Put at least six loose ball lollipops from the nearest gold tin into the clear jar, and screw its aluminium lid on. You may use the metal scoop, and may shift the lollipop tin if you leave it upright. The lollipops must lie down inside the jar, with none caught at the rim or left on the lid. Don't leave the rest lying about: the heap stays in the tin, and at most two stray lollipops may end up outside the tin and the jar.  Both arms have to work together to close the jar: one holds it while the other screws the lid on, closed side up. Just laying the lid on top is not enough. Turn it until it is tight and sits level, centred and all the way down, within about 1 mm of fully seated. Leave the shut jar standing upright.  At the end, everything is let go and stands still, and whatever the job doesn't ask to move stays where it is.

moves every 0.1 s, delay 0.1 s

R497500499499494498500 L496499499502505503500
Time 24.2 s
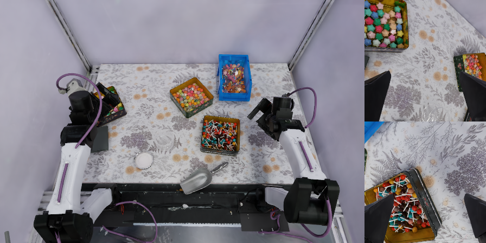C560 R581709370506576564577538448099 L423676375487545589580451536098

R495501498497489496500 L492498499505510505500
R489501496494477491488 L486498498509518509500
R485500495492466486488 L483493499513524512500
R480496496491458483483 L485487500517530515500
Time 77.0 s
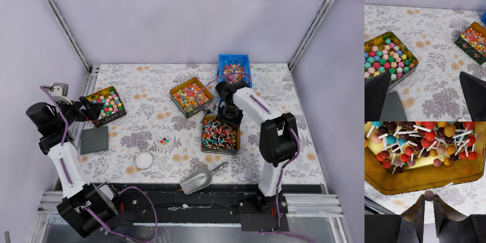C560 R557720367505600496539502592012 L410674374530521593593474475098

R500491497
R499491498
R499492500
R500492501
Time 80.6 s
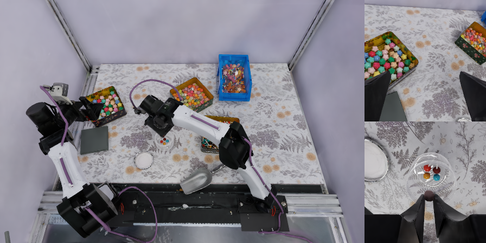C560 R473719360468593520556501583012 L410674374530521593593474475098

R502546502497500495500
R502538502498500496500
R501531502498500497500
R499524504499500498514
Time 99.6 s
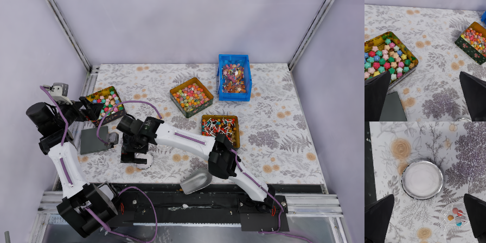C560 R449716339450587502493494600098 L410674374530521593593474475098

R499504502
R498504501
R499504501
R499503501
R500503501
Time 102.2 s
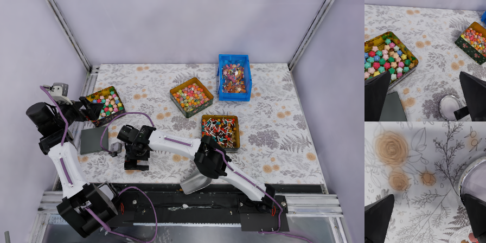C560 R450738338462593497493500600098 L410674374530521593593474475098

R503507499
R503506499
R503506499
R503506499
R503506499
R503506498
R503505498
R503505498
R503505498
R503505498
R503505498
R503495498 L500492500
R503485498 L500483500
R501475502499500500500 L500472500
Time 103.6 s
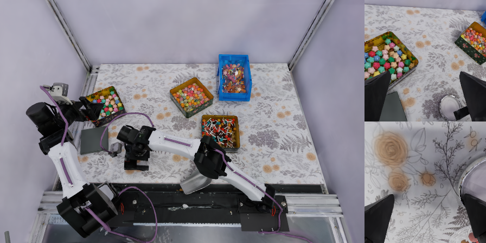C560 R450738338463593497493500600098 L410673374531521593593474475098

R500466506500501502500 L500465500
R493455521502504510500 L500467499
R485444535504507517500 L501474499497500499500
R478436549506510524500 L501487498496500498500
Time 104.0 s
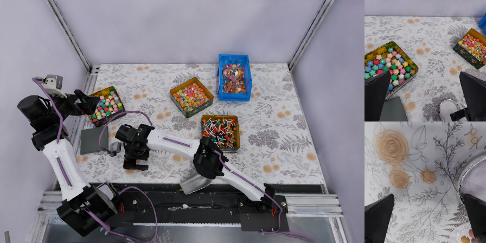C560 R451737339465594497495502600098 L410661374530519594594477474098

R472427559507511529500 L501496498496500498500
R471430553508510529500 L500503498497500498500
R470433543508507527500 L500503499497500498500
R473449527506503521500
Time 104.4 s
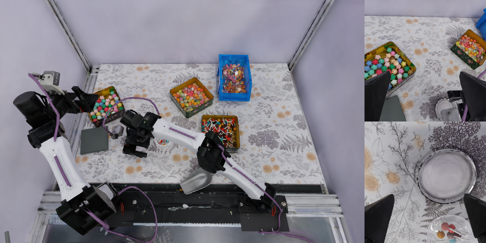C560 R449731353454589504507499600098 L410660374530520593594475475098

R476459517505501517500
R479464512505499514500
R485471510504499511500
R487471509504499510500 L500498500
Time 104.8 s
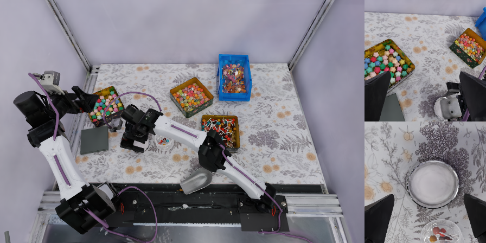C560 R445728356449586506510498599098 L410660374531522593593473475098

R487466509504499511500
R487462509505499512500
R487462510505499512500
R488463509505499511500
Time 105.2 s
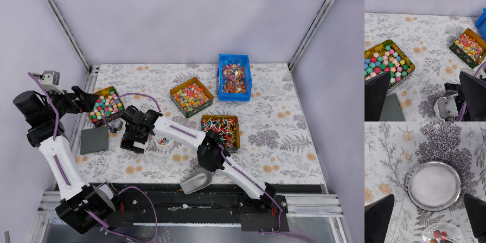C560 R445729356448585506510499600098 L410660374531522593593474475098

R491465508504499509500
R494468506504500507500
R496472503503499506500
R499483500502499503500
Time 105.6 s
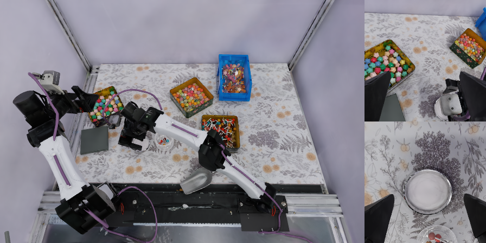C560 R442722359441580509510496599098 L410660374531522593593474475098

R501495498
R502509498
R503517498499500496500
R504518498498500496500
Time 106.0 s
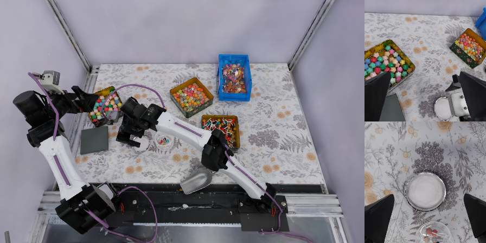C560 R441716359438578510510495599098 L410660374531522593593474475098

R504517498498500496500
R503515499499500496500
R501510500
R501509500
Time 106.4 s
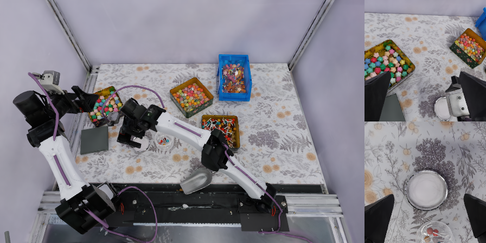C560 R442718359439579509509495599098 L410660374531522593593474475098

R501509500
R501508499
R501505500
hold
R499497500
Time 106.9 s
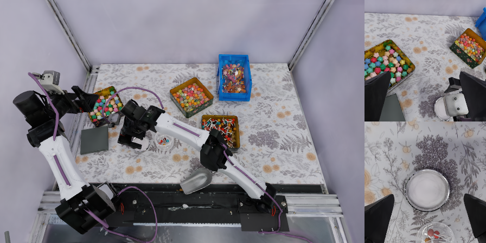C560 R442721359441580508509496600098 L410660374531522593593474475098

R499496500
R499497500
hold
hold
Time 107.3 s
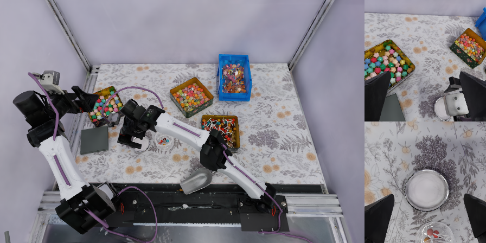C560 R442720359441580509510496599098 L410660374531522593593474475098

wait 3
R504512501498500498500
R507523502497500496500
R508536501496500494500
R508548499495500492500
R508551499495500492500
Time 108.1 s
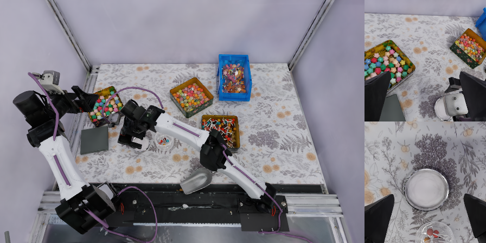C560 R443724359443582508510497599098 L410660374531522593593474475098

R507547500495500493500
R506538500496500495500
R504530501497500496500
R503521502
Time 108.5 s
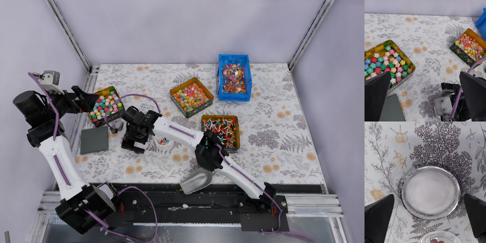C560 R445735358449586505510500600098 L410660374531522593593474475098

R503516502
R502509503
R501505503
R501505503
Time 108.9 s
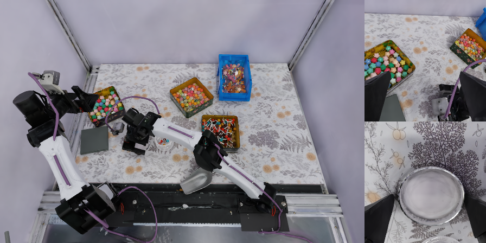C560 R445738358451587504509501600098 L410660374531522593593474475098

R501505503
R501505503
R501505502
R501505501
R501505500
R502505498
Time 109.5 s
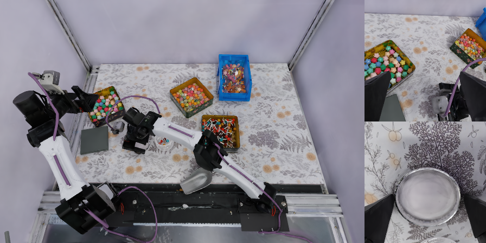C560 R445738359450586505510500600098 L410660374531522593593474475098

R502504497
R502504497
R503505497
R503504496
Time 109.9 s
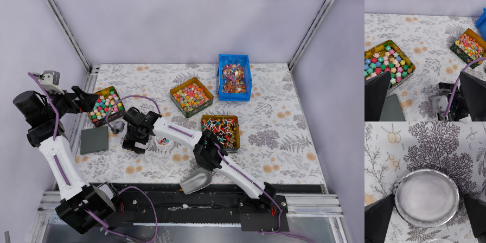C560 R445738359449586505510500600098 L410660374531522593593474475098

R503505496499500498476
R503505497499500498476
R504504497499500498482
R505504496499500498488
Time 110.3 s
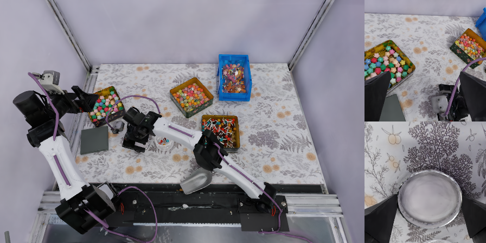C560 R444738359448586505510500600087 L410660374531522593593474475098

R505504496499500498488
R505504497499500498488
R504498497
R503491497500500499490
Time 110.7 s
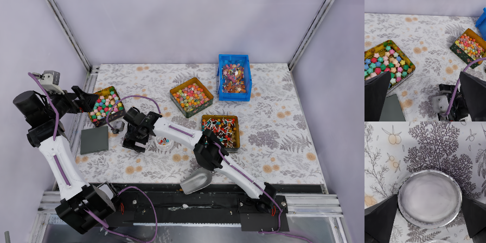C560 R444738359448585505509500600087 L410660374531522593593474475098

R501478498501500501490
R500466499502500503490
R499447499504500507490
R498429500506500510490
R497413500507500513490
R493398502509501517490
R495401503503503520490
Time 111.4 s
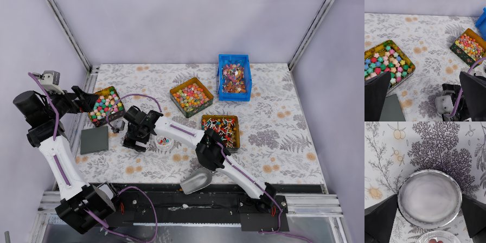C560 R445732358447585505509500600087 L410660374531522593593474475098

R500413502497506520490
R509429502483512523490
R514438505473518527490
R516439505465522531490 L514505501502506498500
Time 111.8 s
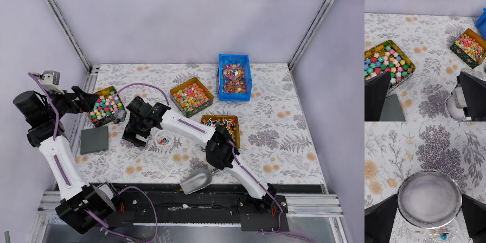C560 R450719358438578501518513598087 L410660374531522593593474475098

R511430506462525536490 L528511501504512496500
R507424503460525538490 L550519499505521492500
R503422500459524540490 L566520496507529489500
R503421500459523540490 L573517488509533489500
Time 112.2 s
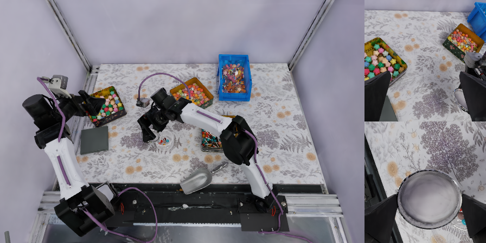C560 R460714359422562493537556574087 L420669374545519587587468462098

R505420501460523540490 L573516481509534489500
R507420503460523539490 L568514472508533490500
R509420504461523539490 L565513465508533491500
R508420506465521537490 L557512461507531492500
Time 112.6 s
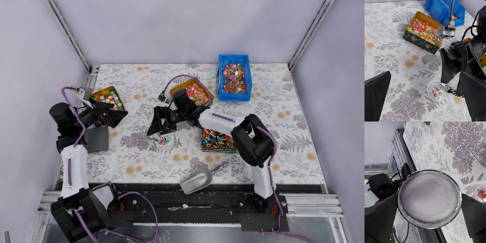C560 R467709359407537496535589529087 L441679367572509569566461436098

R508418507471519536490 L551513459505529493500
R505418508480515532490 L540509463504524495500
R504422508487513528490 L532506468503520496500
R501429508495509523490 L519500480503512498500
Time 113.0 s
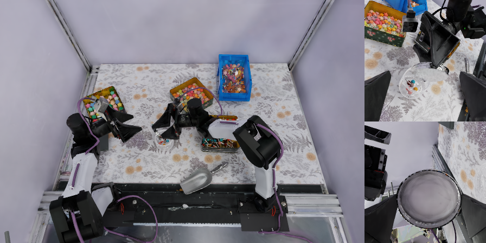C560 R470704358402521504521598495087 L454684357587503550547460421098

R500438508501507518490 L510497489502507499500
R499447508505505514490 L504496496501503499500
R499453508507504511490 L502497498
R500457507508504510490 L502498498
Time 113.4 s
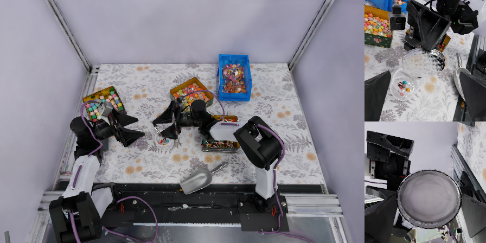C560 R470698359401512507511598486087 L457684354590500543540463416098

R500459507508504509490 L502500499
R500461507508504508490
R499471505507503506490
R498484504504502503490
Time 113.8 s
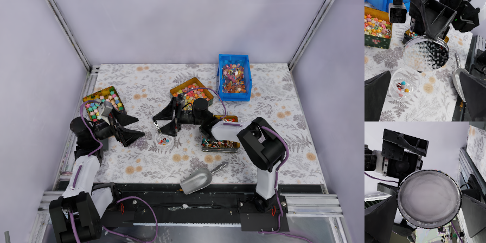C560 R471688359401505510504600492087 L458684353591500542539462416098

R497495504
R497501504
R498502502
R498504501
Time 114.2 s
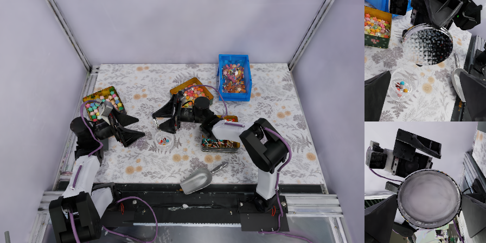C560 R470686360401502511502600494087 L458684353591500542539461416098

R499507500
R499507500
R499507500
R499507500
R499506500
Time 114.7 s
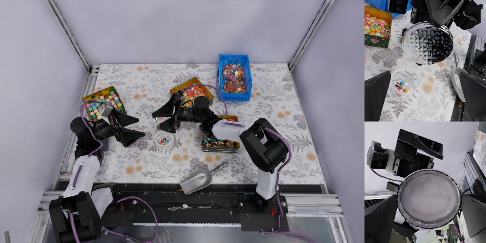C560 R470686360401502511502600494087 L458684353591500542539461417098

R499506500
R499505500
R499504500
R500503500
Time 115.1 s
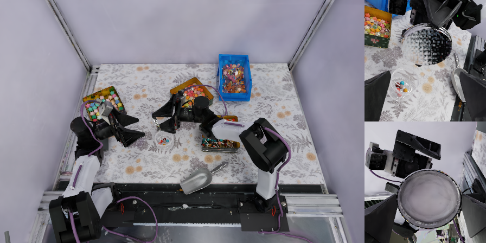C560 R470687361401503511503600493087 L458684353591500542539461417098

hold
hold
hold
L508499504
L516498508499499501500
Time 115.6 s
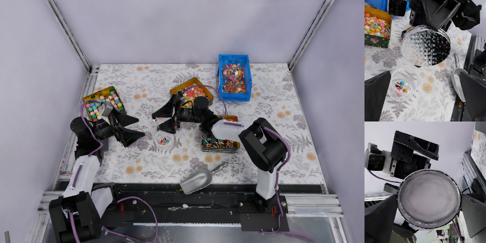C560 R470687361401504511503600493087 L458684353591500542539461417098

L523498512
L522496516500497502500
L519493520502496502500
L517491521504495501500
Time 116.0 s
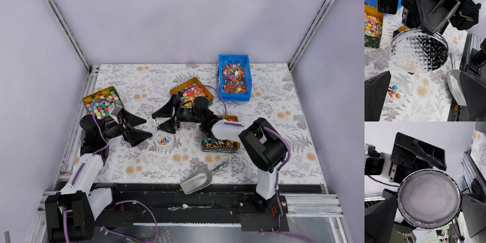C560 R470687361401504511503600493087 L467686354592502539536457417098

L510491517504495501500
L503490513505496501500
L498486511507496500500
L498485509507497500500
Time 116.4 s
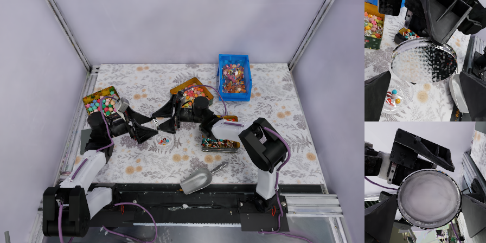C560 R470687361401504511503600493087 L470687357591504541539455419098

L498485508507498500500
L498486507506499500500
L499487505506499500500
L499490504505499500500
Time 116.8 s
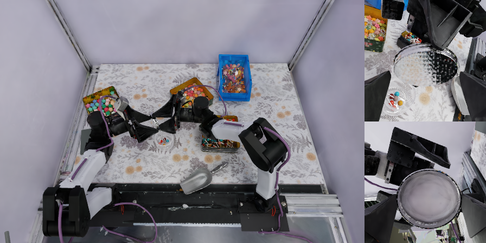C560 R470687361401504511503600493087 L469685358591502542539458418098

L499495501
L499498500
hold
hold
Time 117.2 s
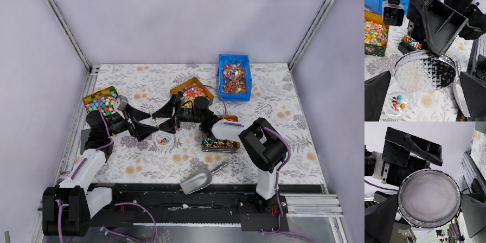C560 R470687361401504511503600493086 L469684359590501543539460417098

hold
L499498498
L498497497
L498497497500500500476
L499499497499501500476
L499501498498500500481
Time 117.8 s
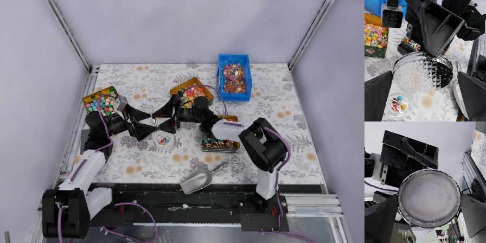C560 R470687360401504511503600493085 L469683358590500543540462417089

L499501498498501500489
L499501498498501500489
L499502498498501500489
R500500500500500500514 L499502498
R500501500500500500514 L499502498
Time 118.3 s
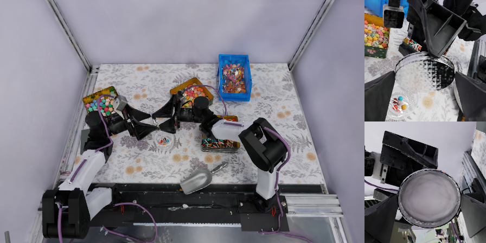C560 R470687360401503511503600493086 L469683358590501543540462417085

R500501500500500500512 L499502498
hold
hold
hold
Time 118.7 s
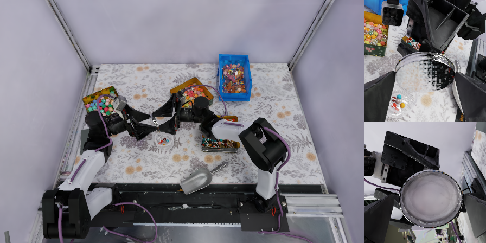C560 R470687360401503511503600493098 L469683358591501542539461417085

hold
R506501503
R513501506
R527501513
R539502516
R543504512502499497500 L501501501494495503490
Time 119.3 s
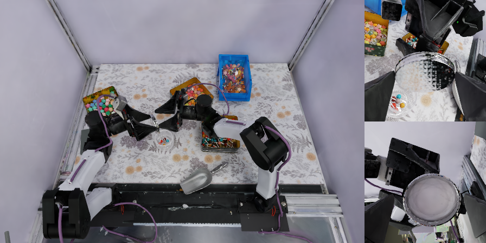C560 R476687367401503515502600494098 L469683358591501542539460417085

R543506505504499495500 L502503502488490505490
R531507490512502489500 L504507504476481509490
R522507479518506483500 L505515505466474513490
R515512472526512475500 L504527506456468516490
